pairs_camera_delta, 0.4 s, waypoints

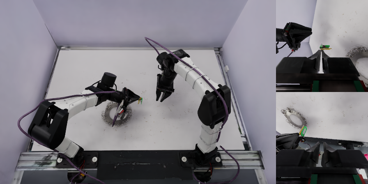R 109 31 894, -21 59 78, 97 23 9, 12. L -5 34 912, 91 30 29, -41 75 52, 3. Camera 946, 0 -52 -86

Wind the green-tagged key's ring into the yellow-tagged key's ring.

R: position x=-15 y=-1 z=+0 rotation rx=+2.3 ry=+0.1 rz=+5.5 grip=-1 | L: position x=-62 y=-18 z=-21 rotation rx=-11.8 ry=-17.4 rz=-11.4 grip=-3
